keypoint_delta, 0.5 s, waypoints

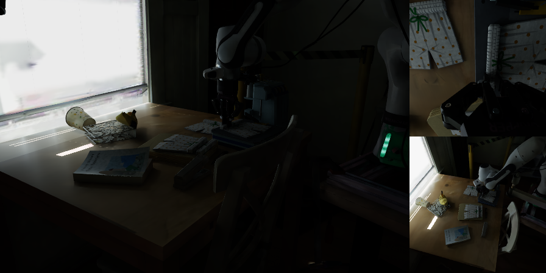R 82 381 1256, 0 100 0, 75 0 -67, 19. Camera 449, 0 33 95, 100 0 0

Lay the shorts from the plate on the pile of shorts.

R486371455520500492483500509
